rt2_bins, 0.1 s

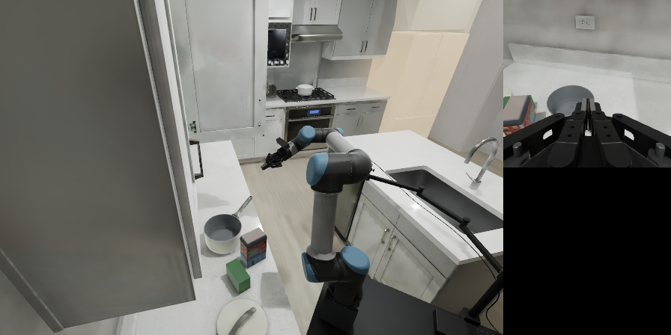R 538 -238 371, 52 76 -40, 83 -56 0, 2. Camera 40 783 1070, 42 -74 -53, -87 -49 0

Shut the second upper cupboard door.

0 137 115 148 128 128 125 254
